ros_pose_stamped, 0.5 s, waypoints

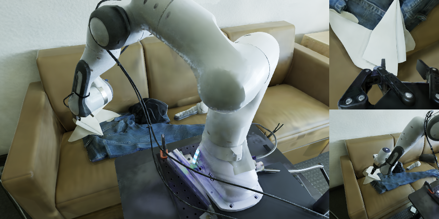R 587 424 190, 31 23 -92, -70 72 -5, 65. Camera -319 281 918, 72 -24 -65, -32 -95 0
pose: {position: {x: 0.5874, y: 0.4241, z: 0.1905}, orientation: {x: -0.373, y: 0.907, z: 0.051, w: 0.189}}
gripper: {position: 0.0652}

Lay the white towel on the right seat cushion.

pose: {position: {x: 0.6075, y: 0.4387, z: 0.1377}, orientation: {x: -0.395, y: 0.896, z: 0.046, w: 0.197}}
gripper: {position: 0.0442}
